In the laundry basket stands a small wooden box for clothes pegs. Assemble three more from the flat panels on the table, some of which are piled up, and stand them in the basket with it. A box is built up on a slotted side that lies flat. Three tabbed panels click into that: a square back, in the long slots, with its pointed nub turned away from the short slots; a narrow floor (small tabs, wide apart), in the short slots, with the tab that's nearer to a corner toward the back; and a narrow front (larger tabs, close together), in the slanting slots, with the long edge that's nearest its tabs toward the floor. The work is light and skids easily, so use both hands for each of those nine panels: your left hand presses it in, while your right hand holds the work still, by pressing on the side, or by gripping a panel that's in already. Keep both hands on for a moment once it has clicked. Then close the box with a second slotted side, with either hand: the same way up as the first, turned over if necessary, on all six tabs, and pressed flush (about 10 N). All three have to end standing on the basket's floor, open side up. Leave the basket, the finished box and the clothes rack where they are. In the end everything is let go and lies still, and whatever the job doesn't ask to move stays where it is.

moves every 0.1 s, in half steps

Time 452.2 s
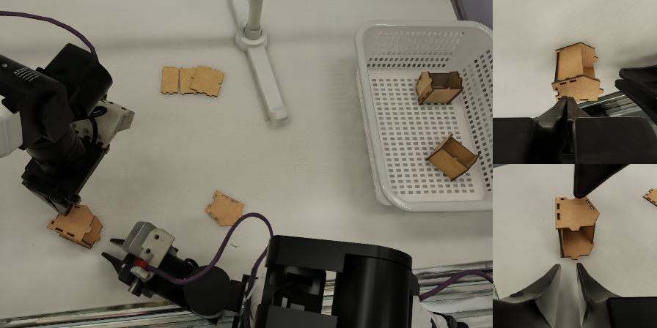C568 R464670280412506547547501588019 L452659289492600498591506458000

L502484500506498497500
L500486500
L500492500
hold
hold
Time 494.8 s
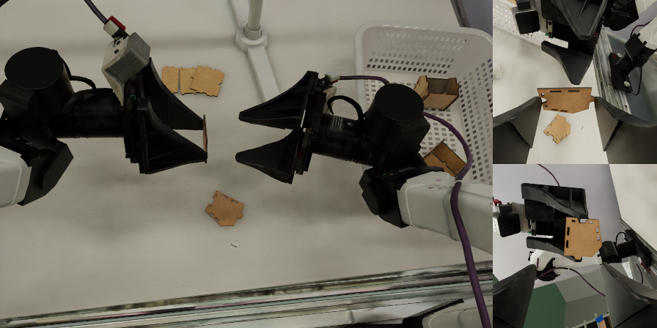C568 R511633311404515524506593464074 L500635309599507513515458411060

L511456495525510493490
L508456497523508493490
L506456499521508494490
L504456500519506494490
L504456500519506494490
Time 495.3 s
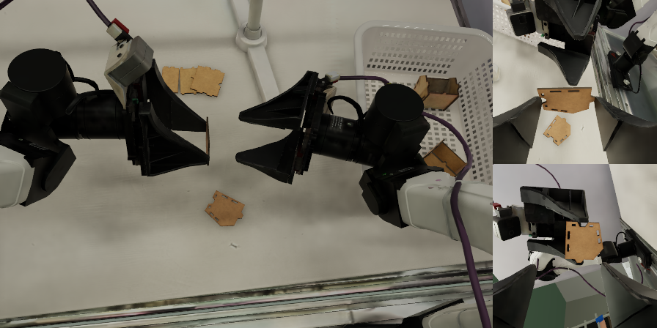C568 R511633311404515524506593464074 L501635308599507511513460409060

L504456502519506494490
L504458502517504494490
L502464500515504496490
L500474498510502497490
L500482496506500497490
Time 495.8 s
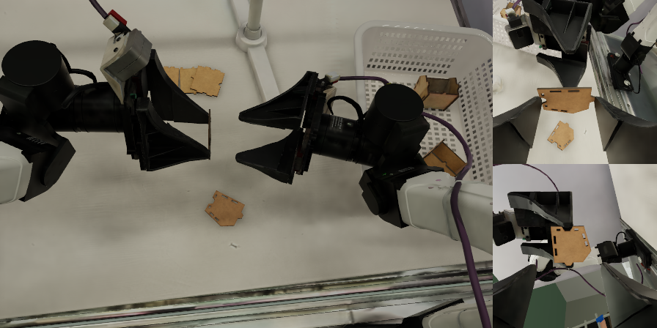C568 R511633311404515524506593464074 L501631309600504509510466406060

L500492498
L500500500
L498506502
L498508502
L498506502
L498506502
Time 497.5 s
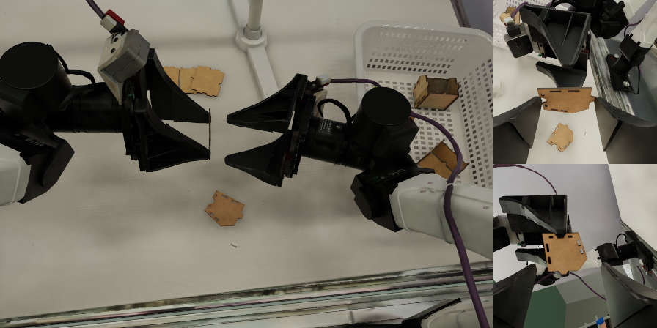C568 R506633310405516525506593464074 L501630308600503509509467406060

R471490507
R473496505
R473498503
R477496504
R479494504502500502500
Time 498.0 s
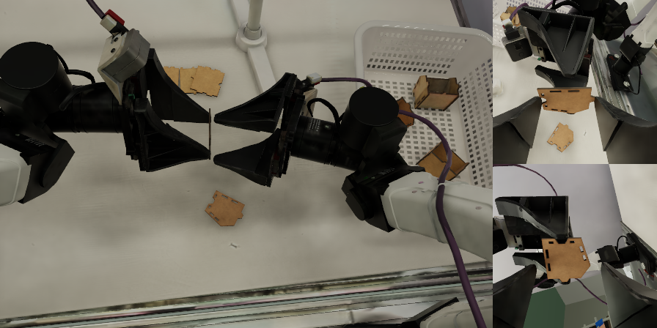C568 R503632310405516526506593464074 L501630308600503509510467406060

R481494504
R485494504
R487490505
R489488505504498502490
R489488505504498502490
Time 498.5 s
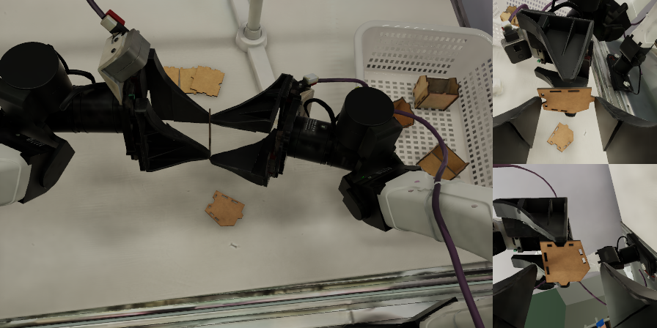C568 R502633310405517525507593463072 L501630308600503509510467406060

R492490503504498502493
R492494501
R492496499
R494494499
R498494502
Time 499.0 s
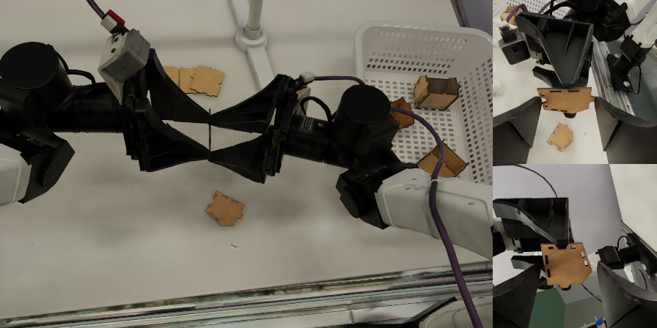C568 R501632310404516525507593464065 L501630308600503509510467406060

R500494502
R500496502502500502493
R500498500500500502493
R500500500500500500491
hold
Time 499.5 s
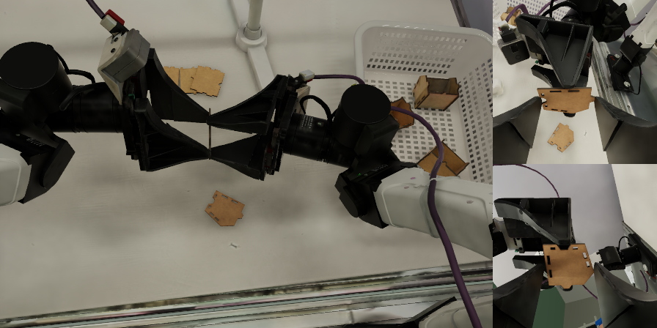C568 R500632310404515525506593465058 L501630308600503509510467406060

R500498500500500500493
hold
R500498500500500500488
R500496500502500500490
R500496500502500500491
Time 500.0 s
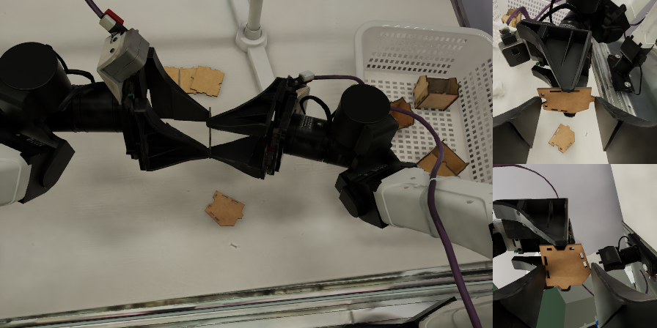C568 R500632310404516525506593464051 L501630309600502510510468406060

R500496500502500500491
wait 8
R500496500
R500496500
R500496500
R500496500 L500500500500500502521
R500494500 L500500500500500502521
R500494500 L500500500500500500518
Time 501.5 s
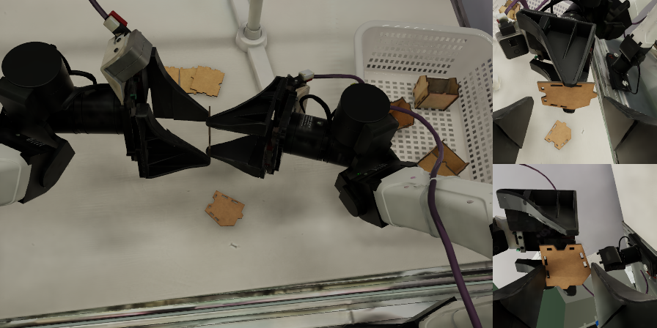C568 R500632310404516525506593464051 L501631308599505510511464407079

L500488504508500497500
R500508498 L502484504513500495500
R500512498 L502484504513500495500
R500512498 L502484504511500495500
R500512498 L494486499508502497500
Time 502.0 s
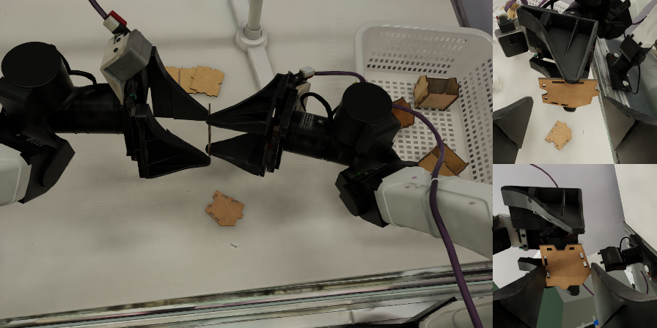C568 R500630310404514525505594466051 L501631308599504510510465407080

R500512498 L487490494506506499500
R502512496 L464500494500504502500
R502510496 L447506492496502504500
R508518497496500496490 L424514495487492509500
R514524498499500492490 L417522491480486514500
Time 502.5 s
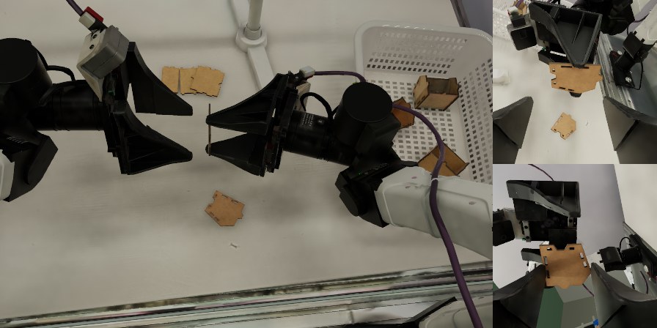C568 R500631310404514525505594467051 L493631310599505513514465407080

R516536498504504482490 L415524486476480517500
R516546500509506475490 L417526485473478521500
R505550494518506466490 L417532483471476523460
R493552491525506459490 L417534485469474525460
R479554488529502453490 L417532489471472527460
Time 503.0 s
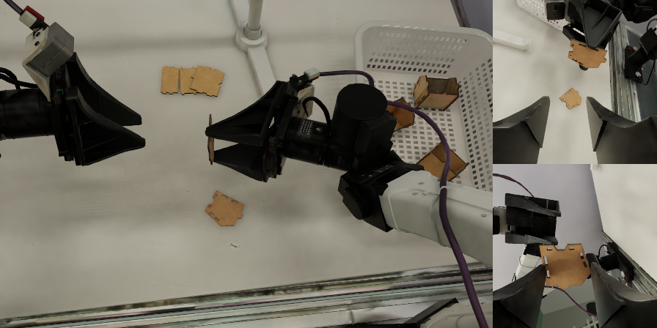C568 R500637309408526529519595476051 L478633310594518529534460415039

R470550485534498449490 L416524495473472527481
R467542490536494450490 L416514497477474530486
R469540492538494450490 L416512495479474530495
R471542491536492448490 L417514489479476530500
R473544489534490447490 L417514485480476532500
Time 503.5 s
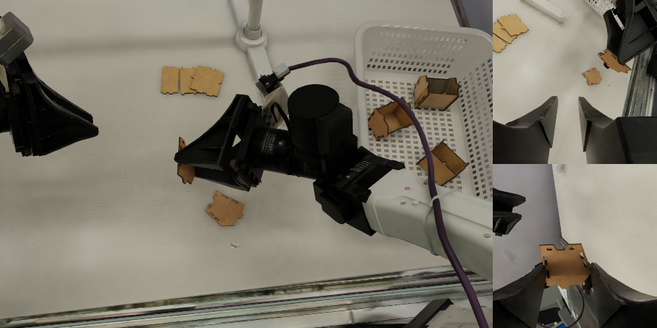C568 R492644304416544530546589498051 L462635313582537544556460428023

R473544489532486447490 L418512481480476532500
R475546491532484447490 L418508479482476532500
R475554491528482447490 L416508476482478534500
R475564487526480445490 L416506478484478534500
R477566485524478444490 L414506478484480534500
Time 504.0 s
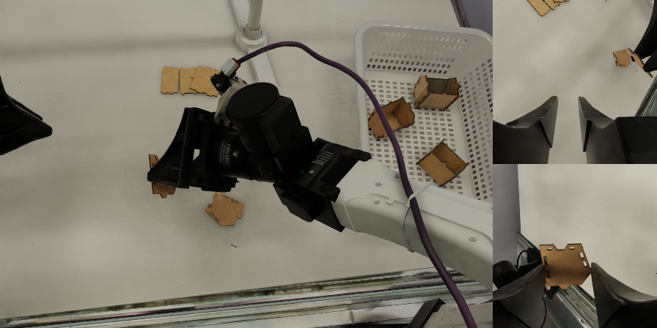C568 R486648302424557531564574521051 L447637313566554552573468440023

R477562485524476444490 L416506478484480534500
R477554485522474446490 L416506476484482534500
R479550486522474446490 L416506478486482537500
R480548482520472446490 L416506478486484537500
R480546480518470446490 L416508480484484536500
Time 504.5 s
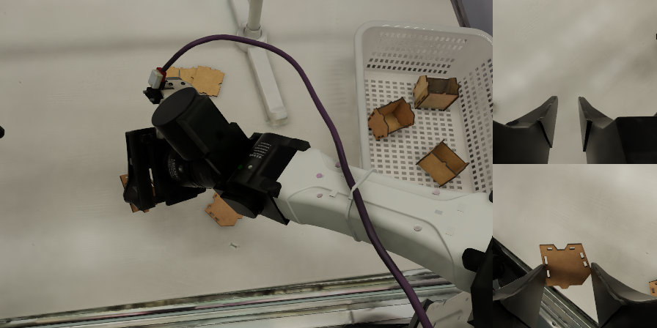C568 R477655298438573529576546546051 L429638311542571557587485453023

R480544478516468447490 L415506482484484536500
R482544478514466447490 L415508482486484537500
R487544476512464447490 L423506483486486533500
R489544477512462447490 L431504484489488529500
R491542475510462447490 L449498488490492521500
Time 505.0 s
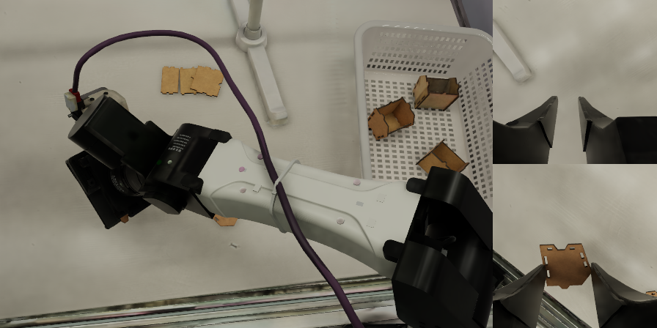C568 R468659294451584525571522567051 L415640310521580556592503462023

R493542473508460447490 L465496490492494513500
R495542471506460446490 L481496490493496505500
R499542472504458446490 L491494491
R493544475503462452490 L497494492
R484542480505464458490 L501494492
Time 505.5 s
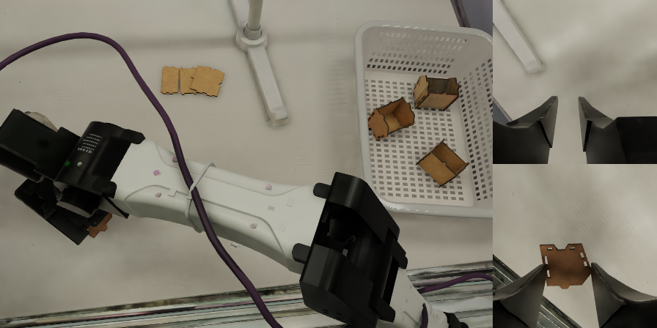C568 R458662290464591520554504584051 L412640310515582555593507464023

R481548488503474470490 L501492492
R485550492504482480490 L501492492
R496548496502490486490 L501494494
R508546499499496488490 L503498494
R510542501499500490490 L504500496
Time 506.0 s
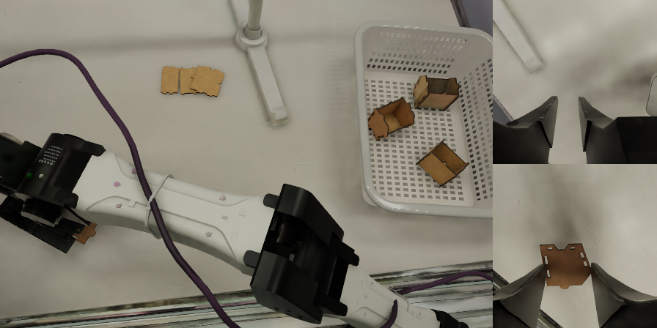C568 R453668289468593518545498589051 L411639309516583554593506464023

R512540501499500490490 L504500498
R512542499499502492490
R514548498499502490490
R519550496497502488490
R518544498497502490490 L502498504
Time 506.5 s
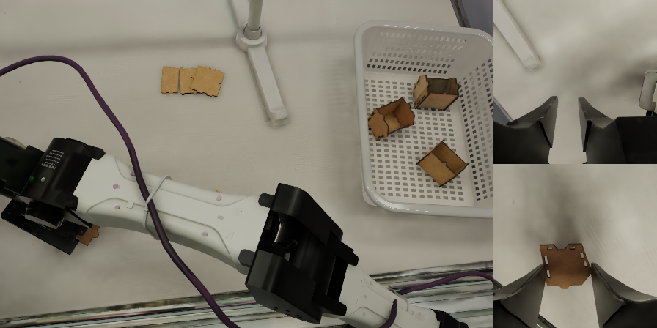C568 R454671289469593518545498589051 L412639309516583553593505464023

R518544498497502490490
R521544496497502488490
R518536498497502490490
R514528498499502492490
R514528498499502492490
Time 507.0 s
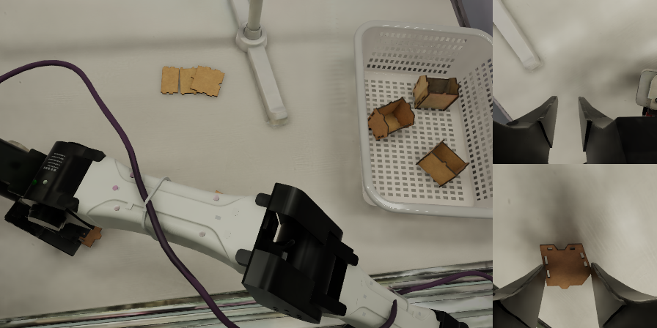C568 R455673289470594518545497589051 L412639309516583553593505464023

R514528498497502492490
R512524497499502492490
R512522499499502492490
R512520499499502492490
R510516497499502494490
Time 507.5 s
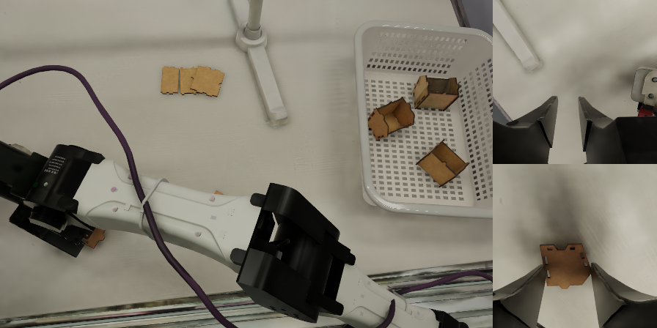C568 R455676289472594518545496589051 L412639309516583553593505464023

R508508497
R506500499
R504496498
R502496498
R500496498
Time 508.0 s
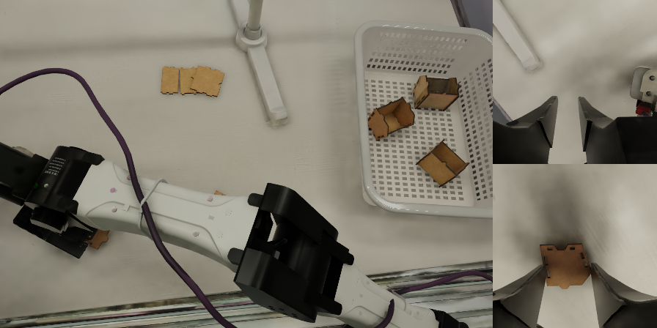C568 R457677289474595517545496589051 L412639309516583553593505464023

R498496500
R498496500
R498496500
R498496500
R498496500
R498496500
R494496501
R490498503501500506490
R492502503501502506490
R492506503501502506490
R494502503
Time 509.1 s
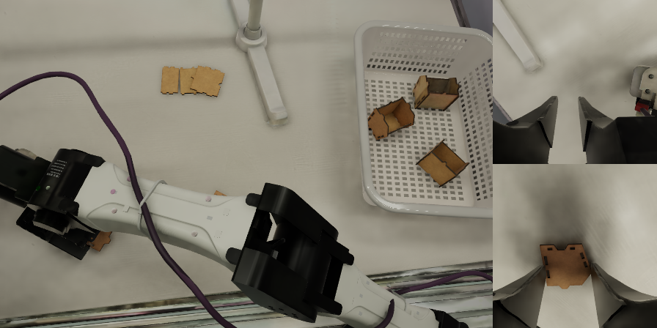C568 R457679288475595517546496589051 L412639309516583554593505464023

R492498503501500506490
R492498503501500506490
R494498503
R492498503
R492498503
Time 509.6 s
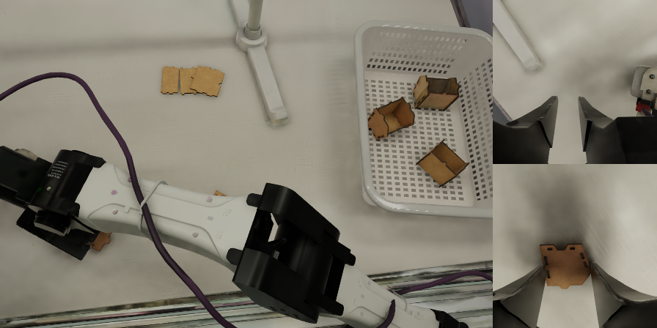C568 R457679288475595518546496589051 L412639309516583554593505464023

R494498503501500506518
R494498503501500506518
R494498503502500504516
R497498508
R499498510
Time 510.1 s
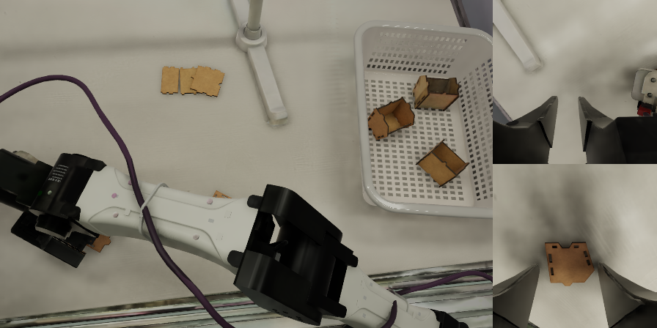C568 R456679288473595518546496589067 L412639309516583554593505464023

R497498508
R497498508
R497498506
R498498504
R502492500498500498500
R508486499498500496500
R514468500499502494500
R522458498497504490500
R528446515499514492500
R529440531501522494500
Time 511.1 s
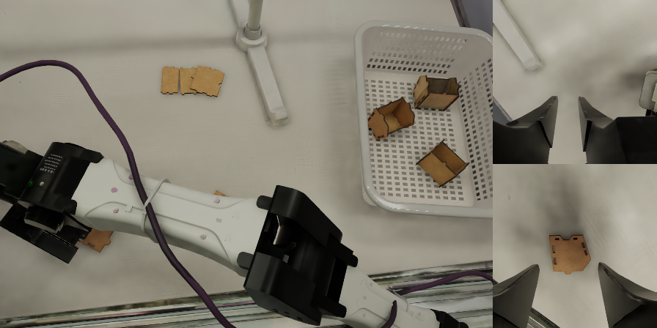C568 R455671289472594519547496588067 L412639309516583554593505464023

R544458553503536492500 L511504493498498496500
R556464573505546491500 L523506489497496492500
R552478560503540490500 L523506489497496492500
R554478560505540492500 L547514475494494483500
R552478560505542494500 L571522462493494477500
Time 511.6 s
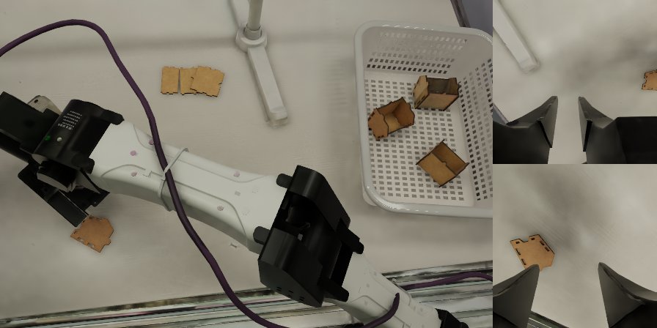C568 R462667301480594528565492575067 L414640308518583553594502466023

R549480552505538494500 L575524458491494477500
R548476554507538495506 L581524457491494475500
R550474558508538497506 L583524459489494475500
R548470560508540499500 L592532452487494470500
R537472544506530499500 L571526462489494477500
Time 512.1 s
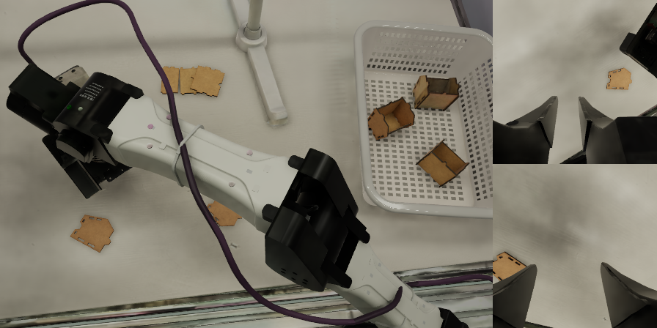C568 R469666311488593534580488559073 L429643301528583549594488467023

R539468547508532501500 L569526461491492477500
R537466548510532501500 L570526464491490477500
R542468557512536501500 L588532455487492474500
R535470546510530501500 L566524465490494479500
R538470553512532503500 L564522467490494481500
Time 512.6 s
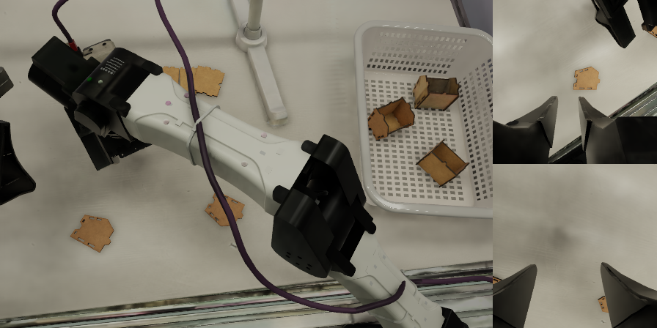C568 R474665320494591540589486544073 L442646295537581546592475470023

R540472557514536504500 L565528463490494481500
R540474559514536504500 L571532458488498481500
R548476572517542506500 L563532455490500485500
R551478582519546508500 L550528463489500487500
R544480571519540508500 L537524472493500491500
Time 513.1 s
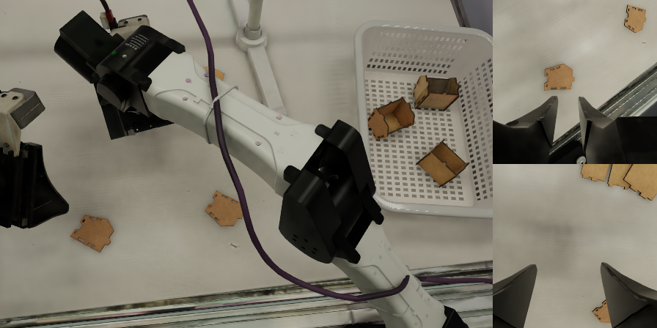C568 R480664330501589546596486526073 L452649289544580541589466470023

R546484572519540508500 L522520480494500495500
R548486572521542508500 L511516487
R541482561519536508500 L505514491
R547480570523540509500 L501516490
R550478576525542511500 L501516490
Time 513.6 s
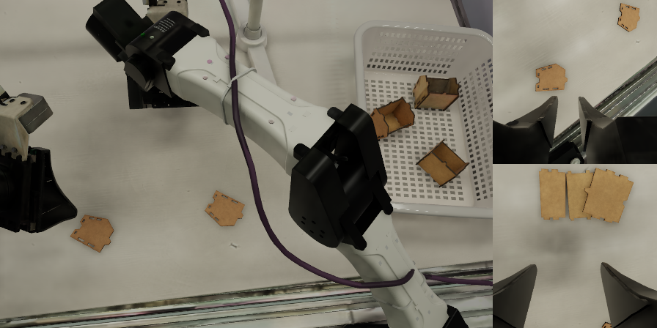C568 R487667344509584553599489501073 L455650287546579540588464470023

R545478567523536509500 L501516490
R545480567523536511500 L501516490
R543482565523532511500 L499514492
R538486557521530510500 L498508496
R535492546517524508500
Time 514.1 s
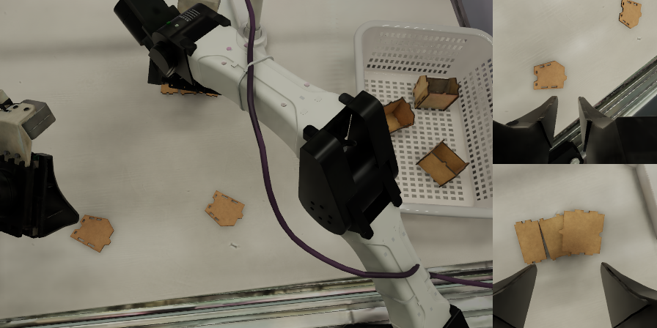C568 R494669355515579559598494482073 L455652286546580539588463470023

R528492537515520506500
R523496527514516504500
R520496520512512503500
R517494514510510501500
R515492510506508501500
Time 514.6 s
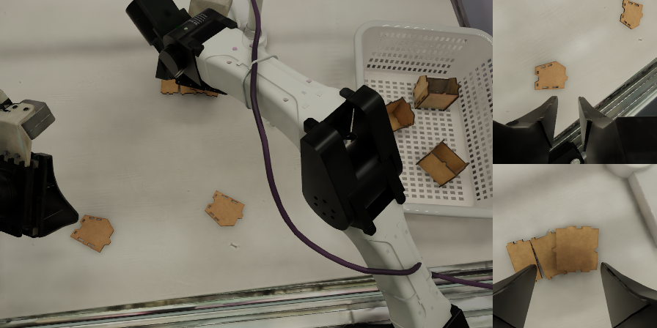C568 R496672359518577561597497476073 L455652286546580539588464471023

R515488508506508501500
R518494504504506498500
R518500502502506496500
R520498500502506496500
R518494502502506496500
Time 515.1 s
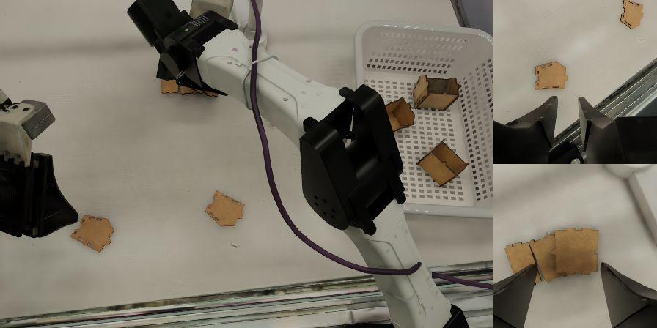C568 R497673359518577561597497475073 L455652286546580540589464471023

R518494502502506496500
R518492502502506496500
R516492502502506496500
R516492502502506496500
R516494502
R514494500
R510494497
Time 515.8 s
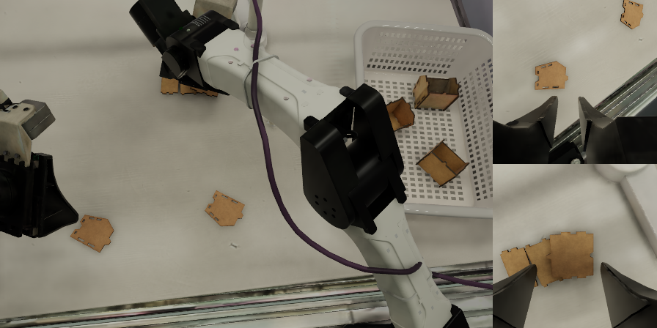C568 R498673360520576561596496472073 L455652286546580539589464471023

R504494496
R500490496
R498490498
R496490498
R496490500
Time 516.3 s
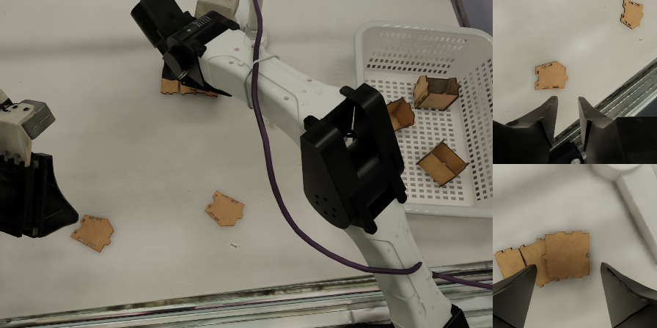C568 R499673359522576561596495472073 L455652286546580539589464471023

R496490500
R496492500
R496496500
hold
hold
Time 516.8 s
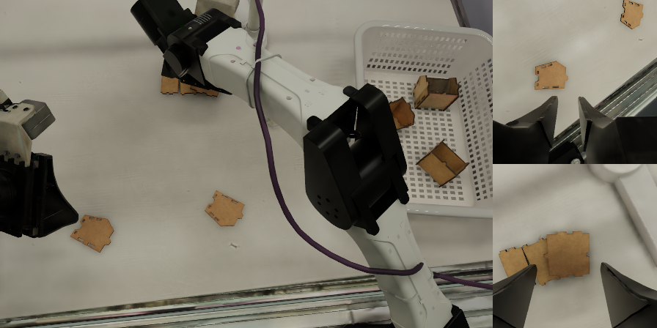C568 R499672359521576561596496472073 L455652286546580539589464471023

hold
R494504503501498506500
R487506507503496510500
R487514507500496514500
R483518508502496518500
R487522507500496516500
R493526505498498514500
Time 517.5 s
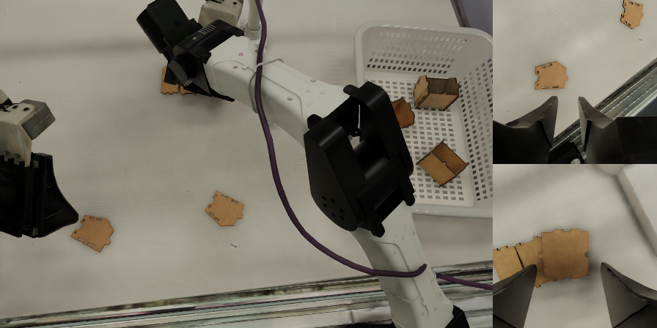C568 R500676358519577561596498472073 L455652286546580539589464471023

R491520507499498510500
R489514505499496510500
R487510505499496508500
R490512503497496508500
R490510503497496508492
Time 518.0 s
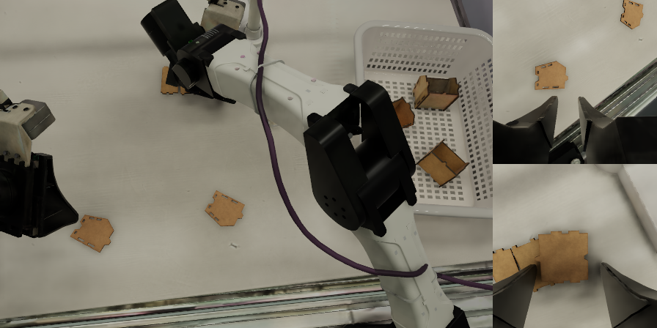C568 R500677359518577561596499472072 L455652286546580539589464471023

R490510501497496508492
R490510501497496506494
R492510501497498506500
R494510501
R494508501
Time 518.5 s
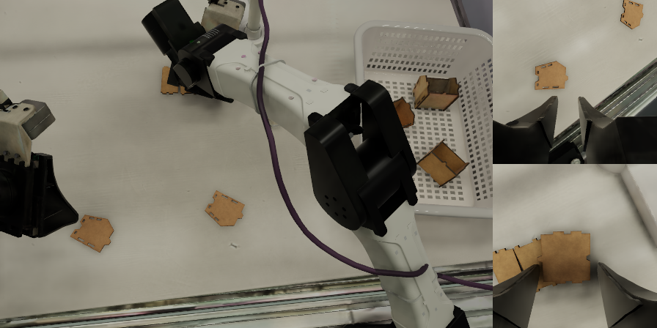C568 R500677359517577561596501473066 L455652286546580539589464471023

R494510499
R494510499
R496510500498498502493
R496510500498498500493
R498510500498500500491
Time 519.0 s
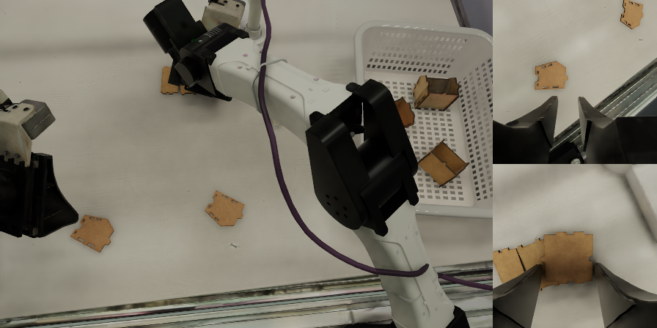C568 R499677359515578561596503474059 L455652286546580539589464471023

R498510498500500500495
R498510498500500498493 L502498498496500498522
R500510498 L502498496492498497522
R500510498498502498488 L506494497489498495516
R504510498498502498490 L510490499483496492500
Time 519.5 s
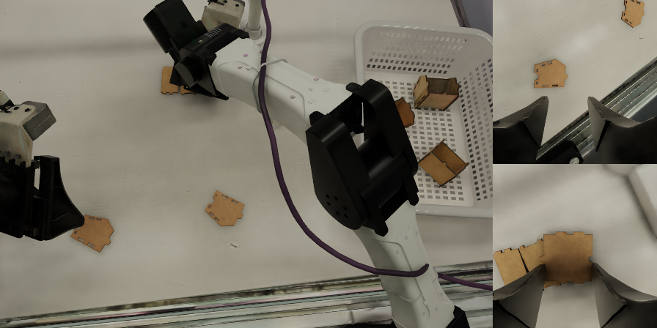C568 R499677360514578561596504474052 L455653285545581537589463472044

R504510498498502496491 L514482504481496490500
R504510496498502496492 L517470510481494490500
R507504495496502496490 L519464512483494488500
R511498493494502495490 L521464510481494488500
R498478496498496502490 L521464508481494488500
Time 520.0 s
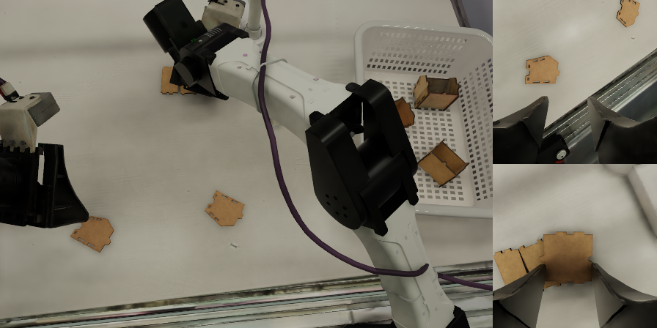C568 R499677360514578561596504473052 L457651287547583529588457480044

R486458496499492508490 L523468507479494488500
R471440489502480520490 L521468506479494488500
R460424481504470533490 L521466506477494487500
R456418461505460543490 L521466506477494487500
R455412451509454547490 L523466507477494487500
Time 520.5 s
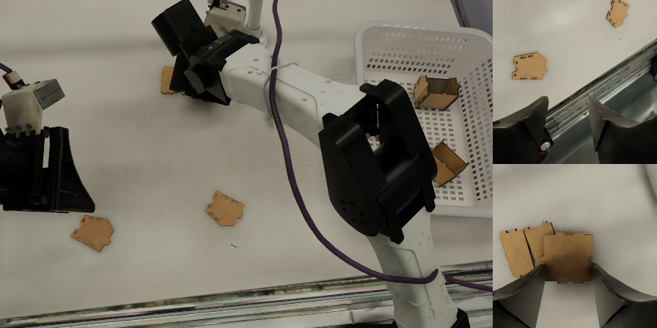C568 R497676354501581559598512482052 L460648288550585519587451491044

R455410451515450550490 L524468505477494487500
R455406457520450551490 L522468502477494487500
R454402463524448551490 L522466504477494489500
R454400465528448551490 L522466504477494489500
R454400465531448550490 L522466504477494489500
